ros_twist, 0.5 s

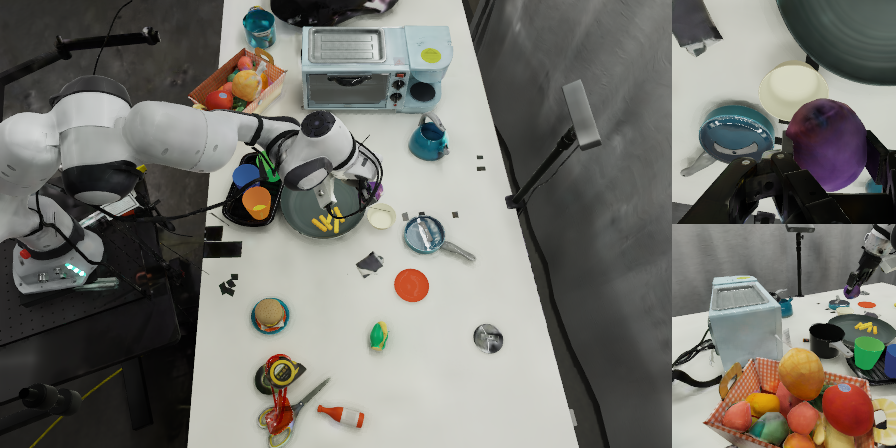R 771 -147 146, 38 -5 -92, 5 100 -4, 53. Camera 447 -711 1207, 17 42 -89, 93 -36 1

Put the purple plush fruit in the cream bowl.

twist: {linear: {x: 0.018, y: -0.032, z: -0.023}, angular: {x: 0.01, y: -0.01, z: -0.03}}
gripper: {position: 0.013}
